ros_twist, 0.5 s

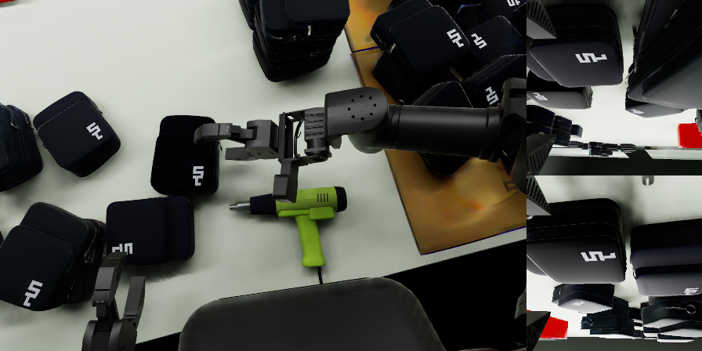R 404 98 82, 19 86 -47, 10 46 88, 107. L 189 256 121, 90 -11 -43, 43 -5 90, 106. Camera 155 8 777, 23 -3 -97, -14 -99 0

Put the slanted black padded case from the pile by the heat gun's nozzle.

right_twist: {linear: {x: -0.003, y: -0.007, z: 0.087}, angular: {x: 0.04, y: -0.01, z: 0.00}}
right_gripper: {position: 0.106}
left_twist: {linear: {x: 0.000, y: 0.000, z: 0.000}, angular: {x: 0.00, y: 0.00, z: 0.00}}
left_gripper: {position: 0.107}
